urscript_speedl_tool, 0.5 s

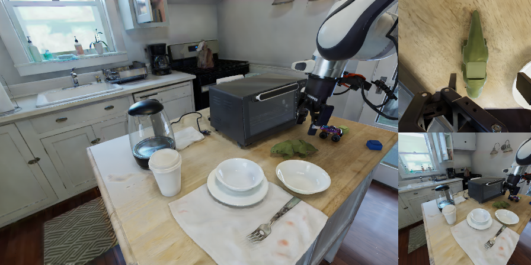R 322 305 560, -14 99 0, 2 0 -100, 76. Camera 413, -3 47 88, 100 7 0

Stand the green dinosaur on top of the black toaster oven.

speedl(in_tool([0.000, 0.000, 0.051, 0.00, 0.00, 0.01]), a=5)
rq_move(36)
